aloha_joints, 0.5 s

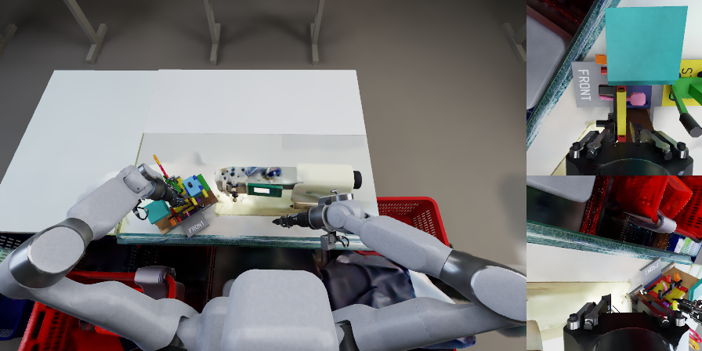R joints -85 -39 54 130 -19 29 -7, 346 -42 208, 17 62 -77, -31 77 55, 21. L joints 86 53 -26 -103 90 -17 -39, 445 319 129, 16 -23 -96, 82 57 0, 21. Camera 59 -20 1171, 43 3 -90, 2 -100 -2
[1.508, 0.925, -0.447, -1.802, 1.577, -0.301, -0.679, 0.24, -1.490, -0.683, 0.947, 2.262, -0.339, 0.505, -0.120, 0.24]

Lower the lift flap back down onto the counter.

[1.386, 0.979, -0.434, -1.752, 1.573, -0.359, -0.837, 0.38, -1.490, -0.683, 0.947, 2.262, -0.339, 0.505, -0.120, 0.24]
